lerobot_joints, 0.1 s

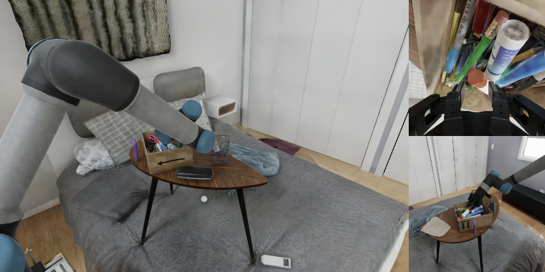R joints -197 -51 92 -147 -48 103, 764 84 99, 39 59 -71, -89 44 -12, 36. Camera -75 -454 586, 82 37 -44, 40 -92 -1
{"j1.pos": -196.7, "j2.pos": -51.4, "j3.pos": 92.3, "j4.pos": -147.0, "j5.pos": -47.8, "j6.pos": 102.9, "grip.pos": 42}

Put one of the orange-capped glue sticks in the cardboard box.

{"j1.pos": -196.7, "j2.pos": -54.1, "j3.pos": 91.0, "j4.pos": -142.8, "j5.pos": -48.1, "j6.pos": 102.8, "grip.pos": 41}
